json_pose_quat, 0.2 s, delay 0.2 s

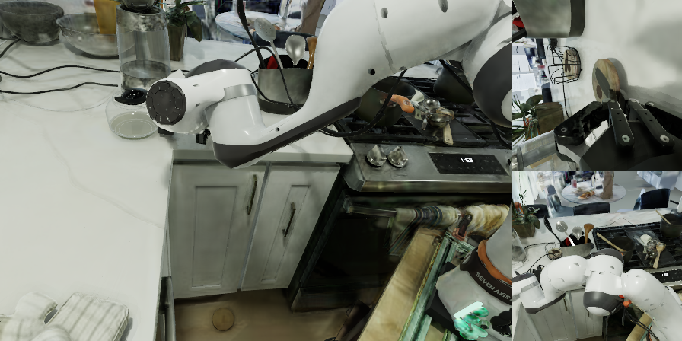R 718 155 41, 45 -72 -53, -32 43 -84, 12. Camera 215 635 445, 44 -64 -63, -74 -66 15
{"arm": {"position": [0.718, 0.155, 0.041], "rotation": [0.121, -0.260, 0.836, -0.467], "gripper": 0.012}}

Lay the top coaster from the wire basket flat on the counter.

{"arm": {"position": [0.728, 0.153, 0.023], "rotation": [0.138, -0.251, 0.838, -0.465], "gripper": 0.000}}
